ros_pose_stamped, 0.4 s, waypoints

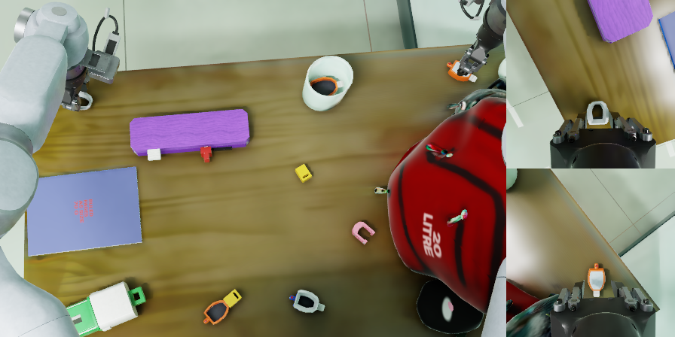R 646 -422 40, 4 4 -100, 79 -61 1, 47. L 646 338 16, 5 12 -99, -93 36 0, 36. Camera 121 43 1229, 28 -2 -96, -9 -100 0
right_pose: {position: {x: 0.6462, y: -0.4217, z: 0.0396}, orientation: {x: -0.898, y: -0.440, z: -0.024, w: 0.009}}
right_gripper: {position: 0.0466}
left_pose: {position: {x: 0.6459, y: 0.3380, z: 0.0162}, orientation: {x: -0.564, y: 0.823, z: 0.037, w: 0.056}}
left_gripper: {position: 0.0364}

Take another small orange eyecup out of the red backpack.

right_pose: {position: {x: 0.6454, y: -0.4197, z: 0.0130}, orientation: {x: -0.899, y: -0.437, z: -0.024, w: 0.009}}
right_gripper: {position: 0.0474}
left_pose: {position: {x: 0.6448, y: 0.3379, z: 0.0162}, orientation: {x: -0.563, y: 0.823, z: 0.038, w: 0.056}}
left_gripper: {position: 0.0000}
